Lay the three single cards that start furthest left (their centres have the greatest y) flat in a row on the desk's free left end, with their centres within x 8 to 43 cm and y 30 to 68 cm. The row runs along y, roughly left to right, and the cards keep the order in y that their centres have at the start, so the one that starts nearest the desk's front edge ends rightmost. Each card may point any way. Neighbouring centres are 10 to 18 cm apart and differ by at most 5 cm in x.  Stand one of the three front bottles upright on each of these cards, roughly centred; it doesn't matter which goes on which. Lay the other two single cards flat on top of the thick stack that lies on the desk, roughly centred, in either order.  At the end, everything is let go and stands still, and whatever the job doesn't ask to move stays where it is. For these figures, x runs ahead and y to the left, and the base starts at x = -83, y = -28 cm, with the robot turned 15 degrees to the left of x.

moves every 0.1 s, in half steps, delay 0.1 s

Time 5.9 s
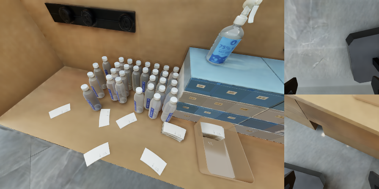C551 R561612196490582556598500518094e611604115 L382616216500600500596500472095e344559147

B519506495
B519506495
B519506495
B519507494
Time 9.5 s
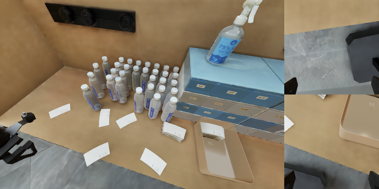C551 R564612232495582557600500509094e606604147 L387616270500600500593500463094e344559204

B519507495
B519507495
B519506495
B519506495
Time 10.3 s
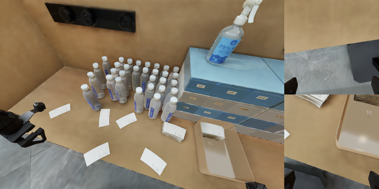C551 R565612240496582557600500506094e606604154 L389616281500600500592500461094e344559217

B519507495
B519507495
B519507495
B519507495
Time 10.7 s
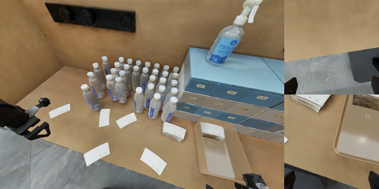C551 R566612244497582557600500505094e605604157 L390616287500600500592500460094e345559223

B519507494
B519507494
B519507494
B519507495
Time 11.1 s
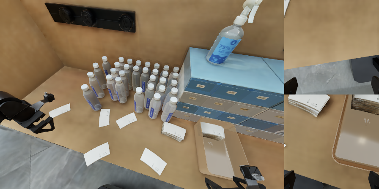C551 R566612248498582557600500504094e605604161 L392616293500600500591500459094e345559230

B519507495
B519507495
B519507494
B519507494
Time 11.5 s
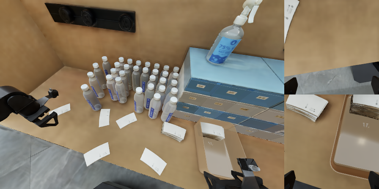C551 R567612252498582557600500503094e605604164 L393616299500600500591500458094e345559236

B519507494
B519507495
B518507495
B518507495
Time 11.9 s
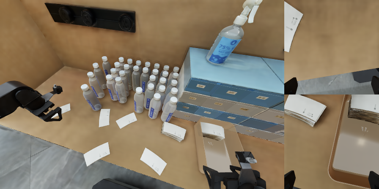C551 R568612256499582557600500502094e605604168 L394616305500600500591500457094e346559242

B518507495
B519507494
B519507494
B519507494
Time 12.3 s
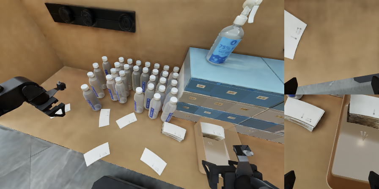C551 R568612260499582557600500501094e604604171 L395616310500600500590500457094e347559248

B519507494
B519507495
B514505496
B509504498
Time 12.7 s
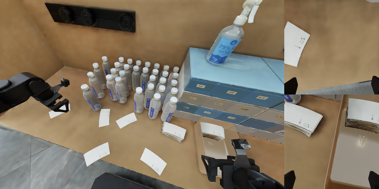C551 R569612264500582557600500500094e604604174 L397616316500600500590500456094e347559254

B505502499
hold
hold
hold
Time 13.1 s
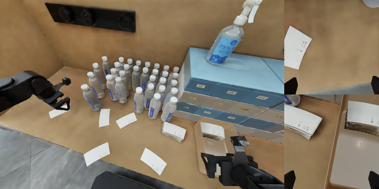C551 R569612265500582557600500500094e604604176 L397616317500600500590500455094e347560256

L481514507500512500500
L460528514500524500500
L437540521499518502500
L427540523499516502500
L432538524501518502500e499494498
